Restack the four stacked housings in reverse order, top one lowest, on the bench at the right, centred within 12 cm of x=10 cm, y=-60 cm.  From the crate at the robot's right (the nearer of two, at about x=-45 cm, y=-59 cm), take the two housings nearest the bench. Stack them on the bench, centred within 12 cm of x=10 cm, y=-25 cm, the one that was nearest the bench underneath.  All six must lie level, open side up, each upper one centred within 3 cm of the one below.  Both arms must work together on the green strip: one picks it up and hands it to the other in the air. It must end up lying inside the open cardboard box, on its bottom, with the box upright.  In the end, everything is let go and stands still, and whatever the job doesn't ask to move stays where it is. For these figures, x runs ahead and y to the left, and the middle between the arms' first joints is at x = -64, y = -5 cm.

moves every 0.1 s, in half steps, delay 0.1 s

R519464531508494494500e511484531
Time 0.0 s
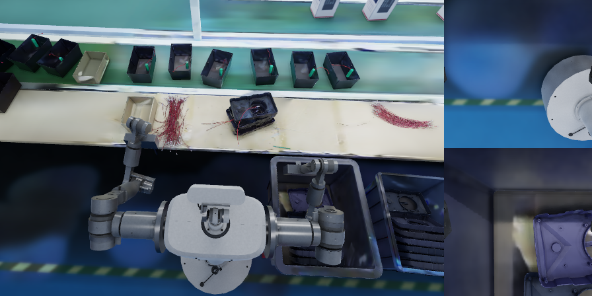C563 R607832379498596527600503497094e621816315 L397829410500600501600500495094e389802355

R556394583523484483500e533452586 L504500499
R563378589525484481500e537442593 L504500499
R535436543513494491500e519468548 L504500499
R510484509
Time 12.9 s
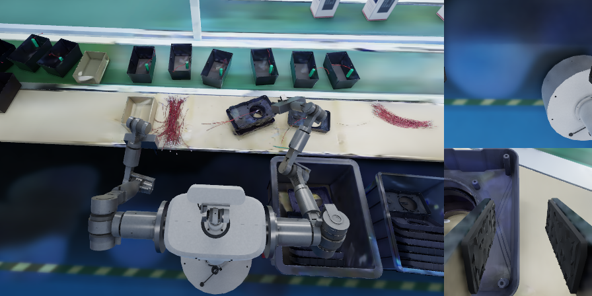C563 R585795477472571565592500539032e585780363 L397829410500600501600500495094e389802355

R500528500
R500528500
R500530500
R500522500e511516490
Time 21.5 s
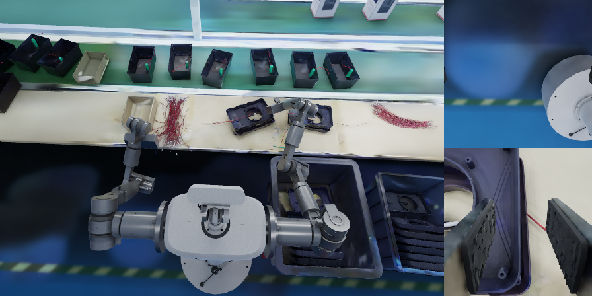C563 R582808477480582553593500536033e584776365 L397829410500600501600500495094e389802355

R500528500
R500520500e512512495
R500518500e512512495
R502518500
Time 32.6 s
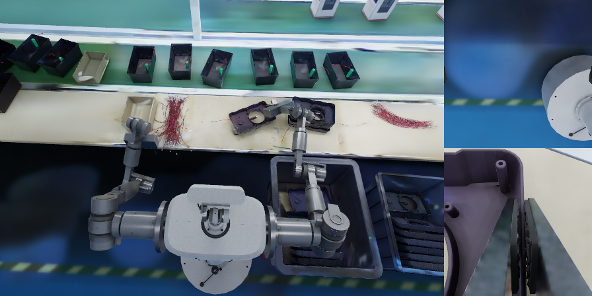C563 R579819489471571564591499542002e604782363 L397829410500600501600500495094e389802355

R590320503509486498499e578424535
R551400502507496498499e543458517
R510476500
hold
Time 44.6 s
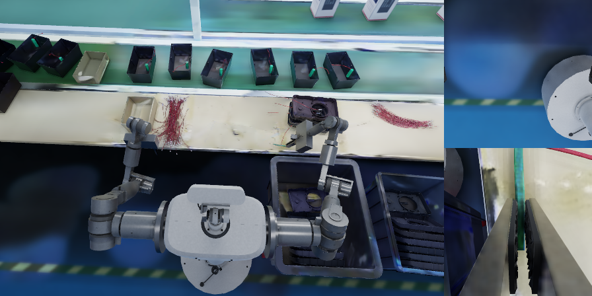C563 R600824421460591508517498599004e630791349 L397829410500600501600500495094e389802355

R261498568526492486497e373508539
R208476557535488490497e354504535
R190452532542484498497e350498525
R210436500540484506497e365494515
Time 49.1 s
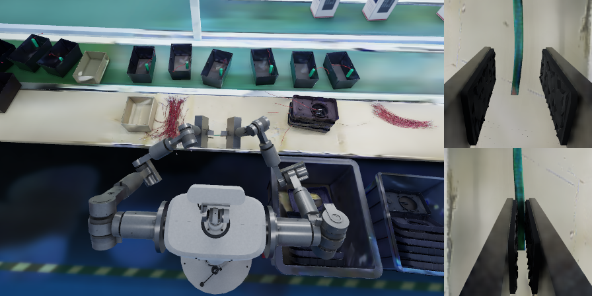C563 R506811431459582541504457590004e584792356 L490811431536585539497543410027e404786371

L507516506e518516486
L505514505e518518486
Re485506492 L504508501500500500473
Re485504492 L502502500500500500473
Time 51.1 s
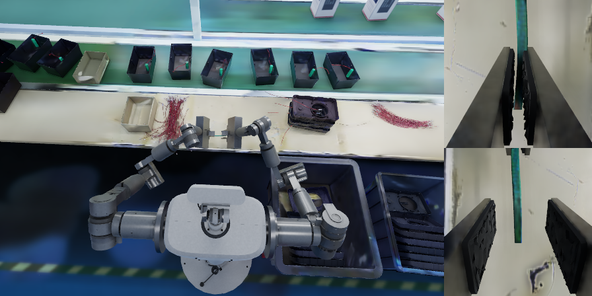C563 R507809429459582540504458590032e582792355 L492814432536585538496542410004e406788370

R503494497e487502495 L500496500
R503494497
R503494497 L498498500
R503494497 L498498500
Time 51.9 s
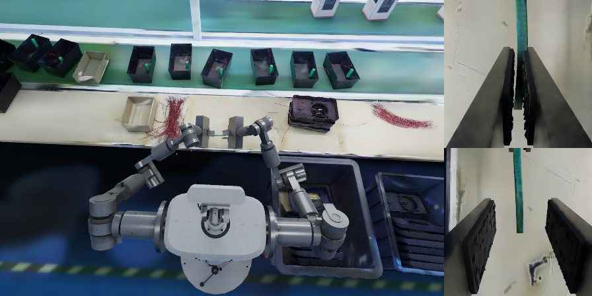C563 R508807428459582540504458591032e581792354 L491813432536585538496542409004e406788370

R502496499e489502495 L500498500
R500496498e489502495
R499498496 L498498500
R503496497 L498498500
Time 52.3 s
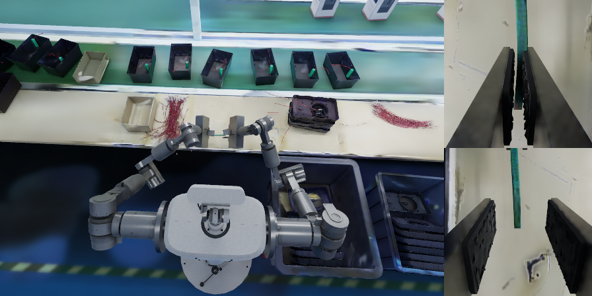C563 R509805428459582540504457590032e580792354 L491813432536585538496542409004e407788370

R502496499
R502496499 L500498500
R502496499 L500496500
hold
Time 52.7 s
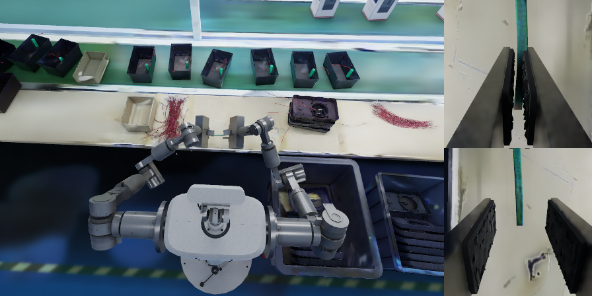C563 R509805428459582540504458590032e580792354 L491813432536585538496542409004e407788370

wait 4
L477502517498492500496e491496504
L419508561489468502496e470484515
L344508610482440500496e446464528
L278496636478416497496e422448535
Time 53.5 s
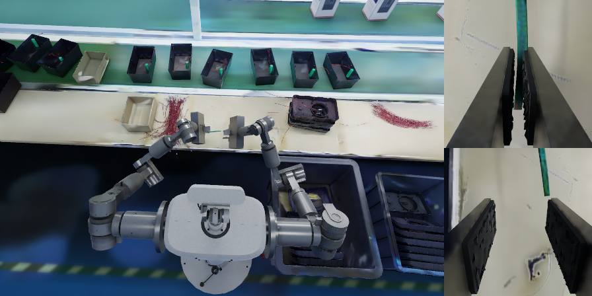C563 R509805428459582540504458590032e580792354 L479813441530587539512537408004e402785372

L233482633475402492496e409436536
L224464610475398486496e408428531
L231452583478398480496e409426525
L268446551483412477496e418434515
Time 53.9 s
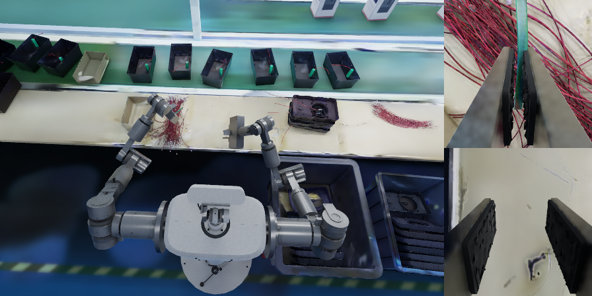C563 R509805428459582540504458590032e580792354 L424809466509593536575518436004e385773378

L325454526489432479496e437448507
L399470511493458486496e460468503
L462488503497484495496e485486501
L494498501
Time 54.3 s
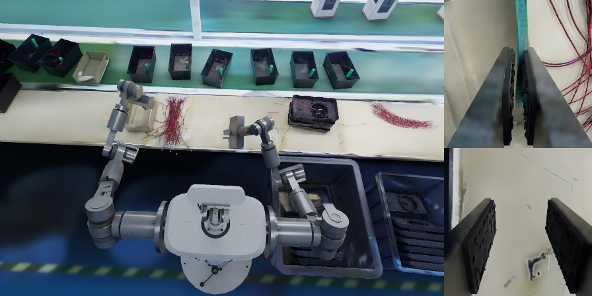C563 R509805428459582540504458590032e580792354 L392801472506595532596503472004e373763380

hold
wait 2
L462542497496496499496e484514490
L391622482486490499496e460536470
L371640471484488500496e457540467
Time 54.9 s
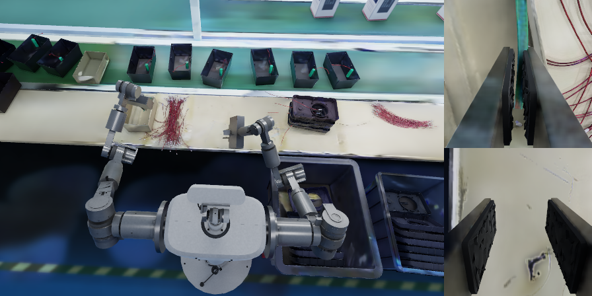C563 R509805428459582540504458590032e580792354 L386808471507595529597501474004e371764379

L433572480492492500496e478522482
L484514496
hold
hold
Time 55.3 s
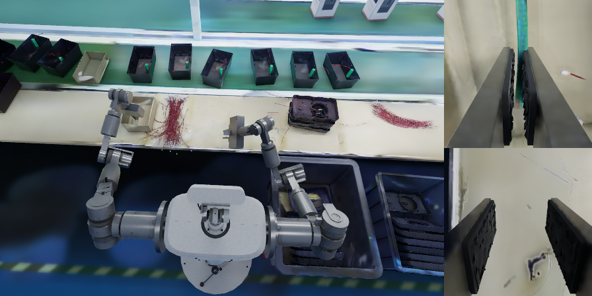C563 R509805428459582540504458590032e580792354 L373822467505597523598500479004e366769375

hold
L500510500
L500518500
L500518500
L500516500
L500516500
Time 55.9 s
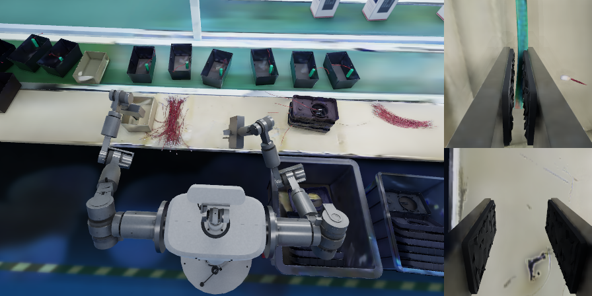C563 R509805428459582540504458590032e580792354 L373824468505597524598500479004e367770374

L500514500
L500512500
L500510500
L500508500
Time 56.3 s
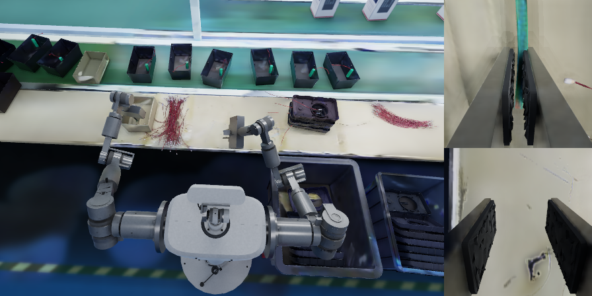C563 R509805428459582540504458590032e580792354 L374827468505597524598500479004e367771374

L500504500500500500518
L500500500500500500518
L498500500500500500508
hold
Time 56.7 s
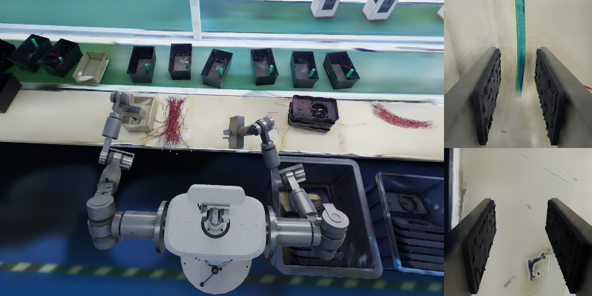C563 R509805428459582540504458590032e580792354 L374827468505597524598500479021e367771374

hold
hold
L500488500
L500476500
L500472500
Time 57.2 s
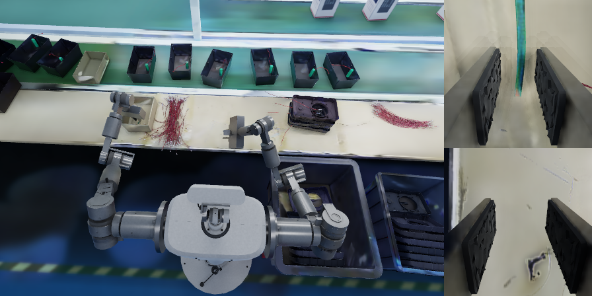C563 R509805428459582540504458590032e580792354 L374827468505597524598500479021e367771374

L500484500
L500494500
hold
hold
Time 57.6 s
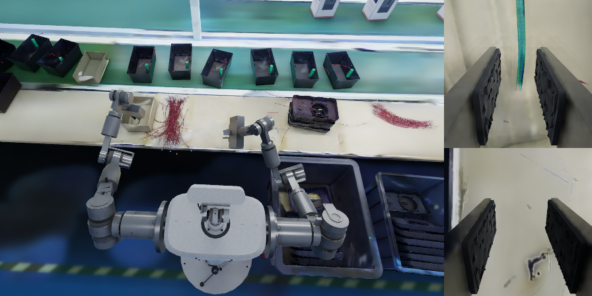C563 R509805428459582540504458590032e580792354 L373824468505597524598500479021e367768375

hold
L500458502e498480510
L498368500e495434528
L498302493e493402537
L498338489e493418527
L499424494e497460512
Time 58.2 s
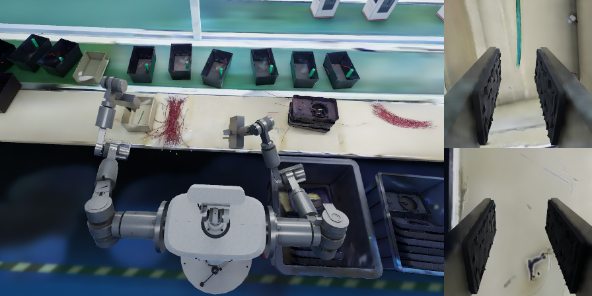C563 R509805428459582540504458590032e580792354 L373796467505597524598500479021e366757379

L498484500
hold
hold
hold
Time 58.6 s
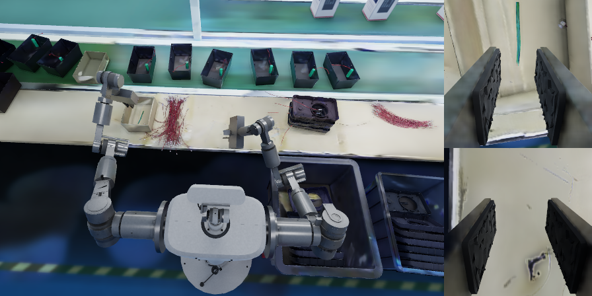C563 R509805428459582540504458590032e581793354 L373790466505597525598500479021e365753381

hold
R518506494498502501500e514508495
R569518480492502506500e553528484
R635534459487502509500e604550463
R694546430487504509500e649564437
R724548398488502505500e676564411
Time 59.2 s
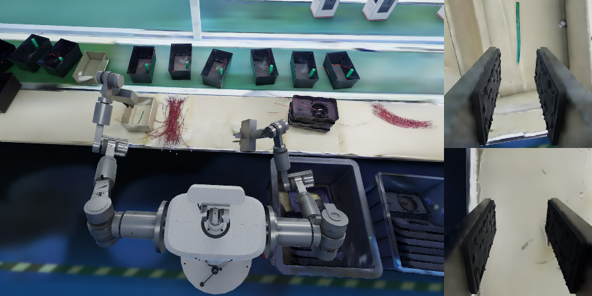C563 R529808421455582536507463593032e595799348 L373790466505597525598500479021e365753381

R733544369490498498500e683548390
R719532351494496490500e675528380
R682522353496492485500e651508384
R640516371496492483500e618494403
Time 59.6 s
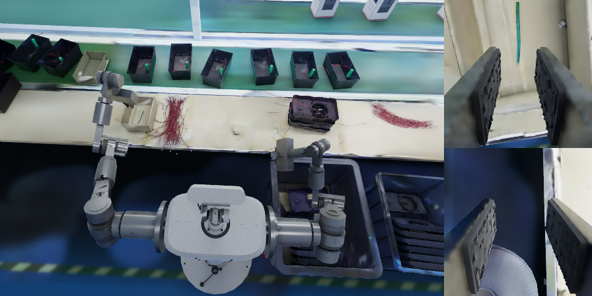C563 R574816393457585530503468595032e630808328 L373790466505597525598500479021e365753381

R583510419497494489500e571492437
R534504471e526494477
R506502493
hold
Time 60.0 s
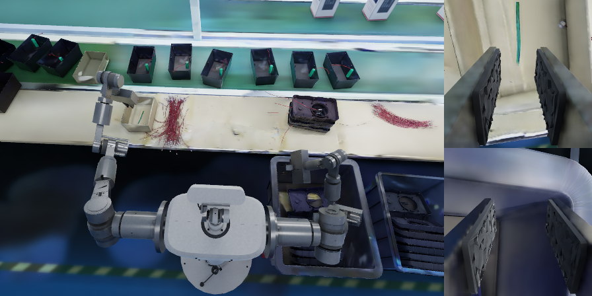C563 R589817379461588527498470595032e645807316 L373790466505597524598500479021e365753381

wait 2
R513516497497498495500e513496491
R552560488489494487500e547486466
R610616471477492476500e586470432
R670660442468492470500e614450404
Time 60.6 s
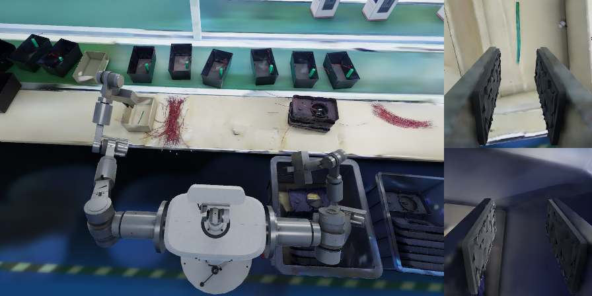C563 R596826377466592520492476597032e651804310 L373790466505597524598500479021e365753381

R724678406461496464500e624430386
R760668369458500461500e616412384
R759628355463500464500e595408397
R730586356470502470500e573416413
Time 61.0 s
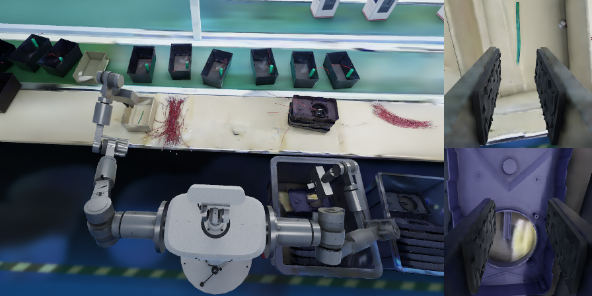C563 R644861356491599493486506599032e674791290 L373790466505597524598500479021e365753381

R642540405482502481500e539446448
R559514459492502492500e515478481
R512502495
hold
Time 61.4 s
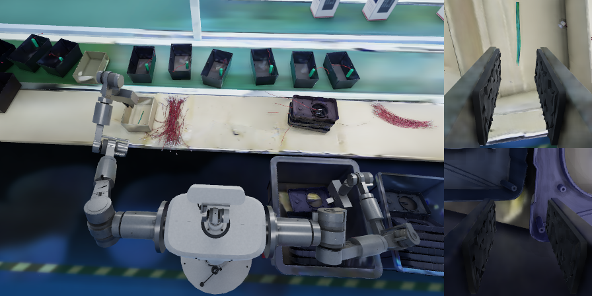C563 R670870338503598480488520597032e683780279 L373790466505597524598500479021e365753381

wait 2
R497512503498502500500
R493524504
R491526504496504501500
R493526504496504501500
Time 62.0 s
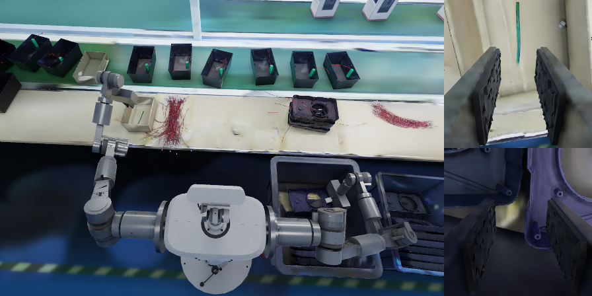C563 R669873339502598480490521597032e681782281 L373790466505597524598500479021e365753381

R492526506496504499500
R493526504
R493526504496504499500
R495518503
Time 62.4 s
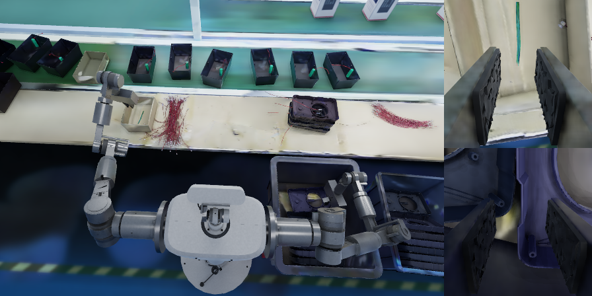C563 R667879340502597477492524597032e679786284 L373790466505597524598500479021e365753381

R496518499
R499524494
R502526492
R500528492
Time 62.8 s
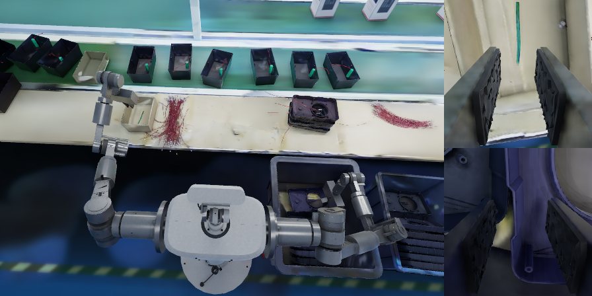C563 R667883340502597476494524597032e677788285 L373790466505597524598500479021e365753381

R500526492
R501516496
R500506498500500500468
R500500500500500500468
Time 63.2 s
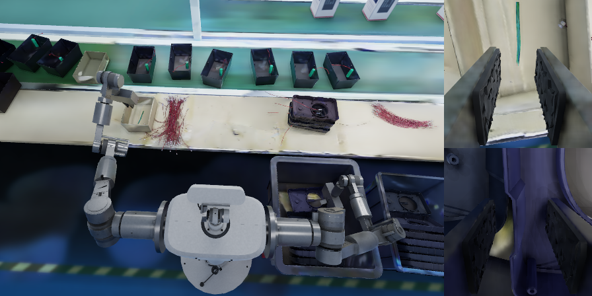C563 R667887339502597476494524597022e676789284 L373790466505597524598500479021e365753381

R500500500500500500487
hold
hold
hold
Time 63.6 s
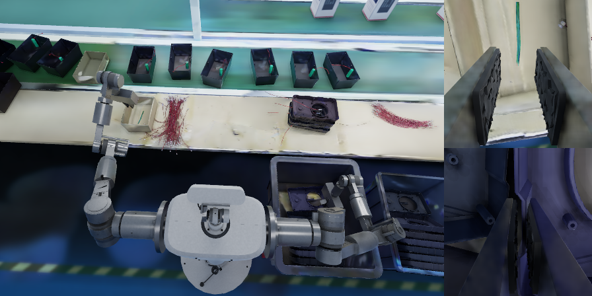C563 R667887339502597476493524597004e676789284 L373790466505597524598500479021e365753381

R500488500
R500476500
R500472500
R500472498
R500472498
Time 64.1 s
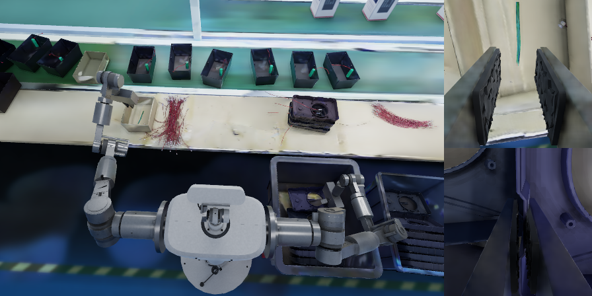C563 R667883339502597476494524597003e677788284 L373790466505597524598500479021e365753381

R500472500
R500472502
R500470502
R500482500
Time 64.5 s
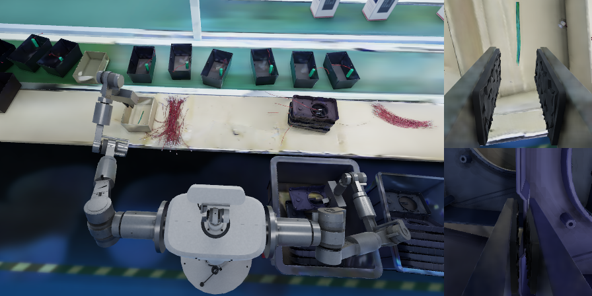C563 R667877338502597476494525597003e679786283 L373790466505597524598500479021e365753381

R502494500
hold
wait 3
R497482497499500504498e503494497
R492440490499500512498e512482482
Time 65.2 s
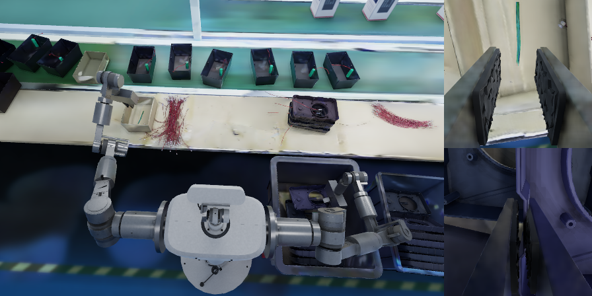C563 R667875339501597476494524597003e680784283 L373790466505597524598500479021e365753381

R490390481501500521498e523464466
R492356473505496524498e528450460
R495346468505492522498e528446460
R498362467504490517498e524450469
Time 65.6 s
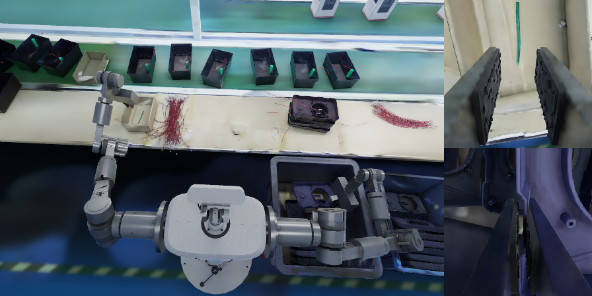C563 R665850335487597477488521597003e684777277 L373790466505597524598500479021e365753381

R501414478502492511498e514468483
R502468490e506486493
R500494498
hold
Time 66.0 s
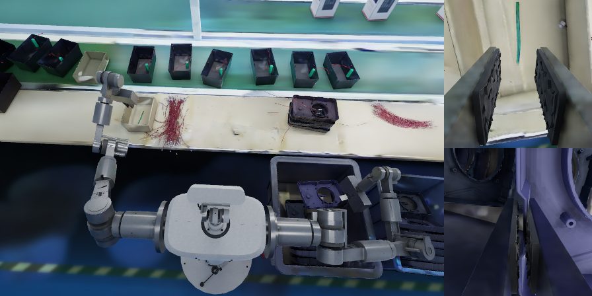C563 R665835331482596478483519597003e687771274 L373790466505597524598500479021e365753381

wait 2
R469492517505496503498e495510511
R396468557517486514498e485534544
R316432589529476525498e469556587
R277402588535466527498e456560621
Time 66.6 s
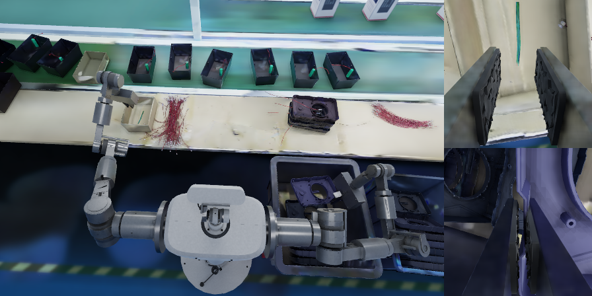C563 R649830338476596484476510597003e684775280 L373790466505597524598500479021e365753381

R288392560536460523498e451548634
R334406530531462516498e454530621
R401440511519474507498e468512581
R462476503508490502498e487504536
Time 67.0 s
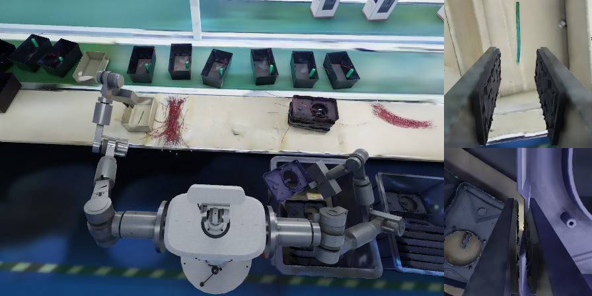C563 R611810349465593497452484586003e676784303 L373790466505597524598500479021e365753381

R493496502
hold
hold
hold
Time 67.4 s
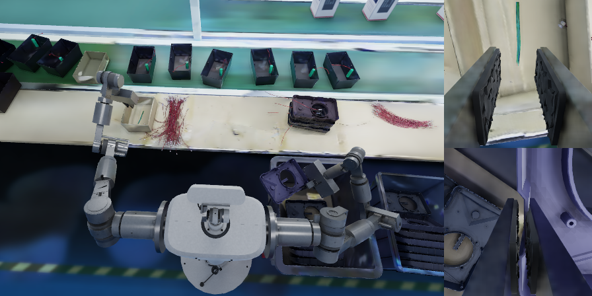C563 R608808349465593498450483585003e674784307 L373790466505597524598500479021e365753381

hold
R501500506e498502501
R497500528501504502498e491506512
R493500556505510503498e481512526
R490502582508514502498e470518540
R488504602507516504498e458520554
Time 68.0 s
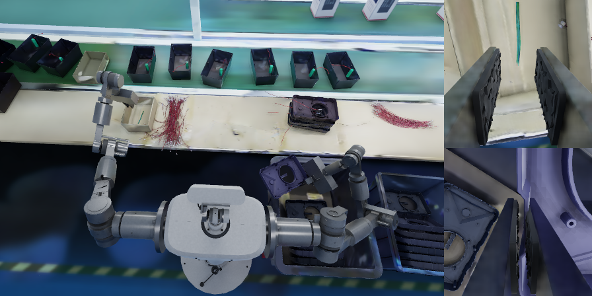C563 R608809357464593502455480587003e671786311 L373790466505597524598500479021e365753381

R484504618507518504498e447520565
R480506627506520501498e439518576
R478510633504522501498e429514582
R474512634500522498498e420510586
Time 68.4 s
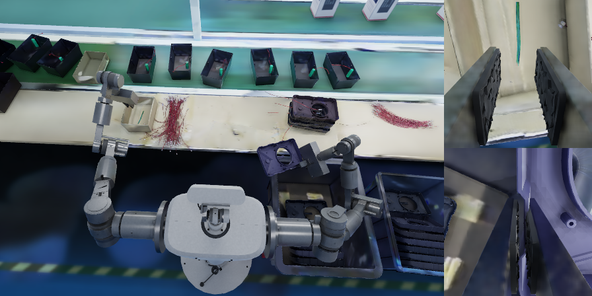C563 R605810383463592512469476592003e660790325 L373790466505597524598500479021e365753381

R469516626497520495498e415504587
R461518620495518495498e407498587
R458522607494516490498e402492581
R455524594491514487498e399484576
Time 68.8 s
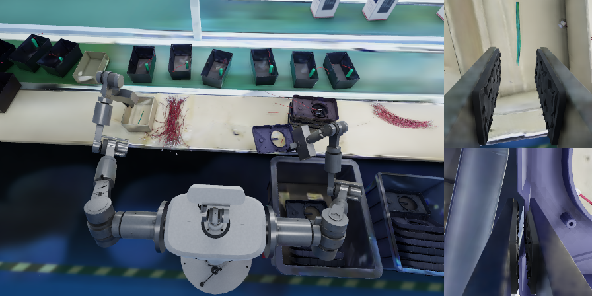C563 R599815409469594515482479596003e642790343 L373790466505597524598500479021e365753381

R452522581489510485498e398478572
R450520562490506483498e403474561
R451516550488504481498e407470554
R456514537488502481498e415470545
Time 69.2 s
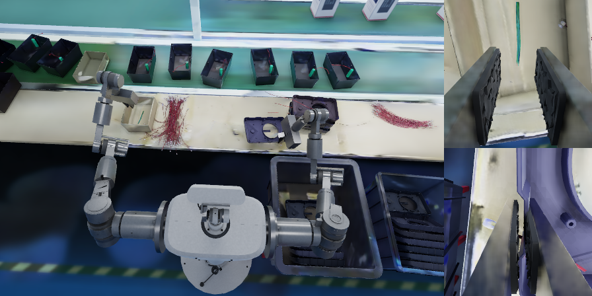C563 R590820425482598509488489599003e621786357 L373790466505597524598500479021e365753381

R463512526490502481498e424472535
R465506518492500482498e431474529
R472504512494500484498e446478520
R479500509497498489498e459482515
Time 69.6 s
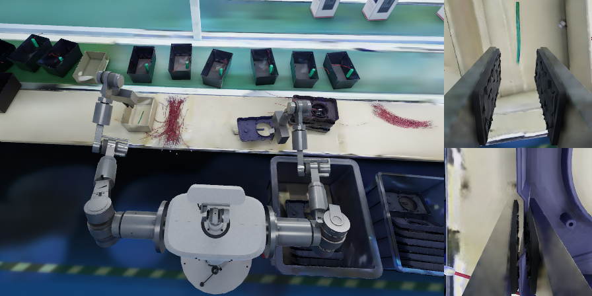C563 R582822430496600502488498599003e606781364 L373790466505597524598500479021e365753381

R488500505498498493498e475490508
R496500501e491496504
hold
hold
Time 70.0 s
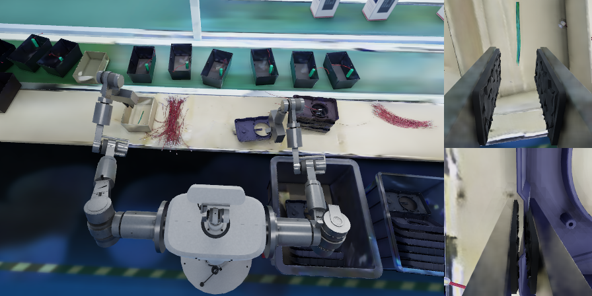C563 R580823431500600500487500599003e601779366 L373790466505597524598500479021e365753381

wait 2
R500512500
R500524500
R498520500
R498514500
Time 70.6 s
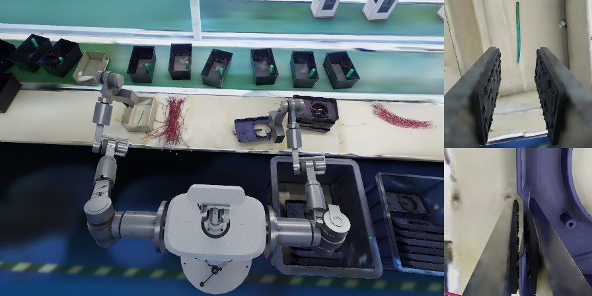C563 R580825431500600500487500599003e601780365 L373790466505597524598500479021e365753381

R500514500
R500508500500500500530e489508495
R500504498500500500530e488506497
R498500500500500500515
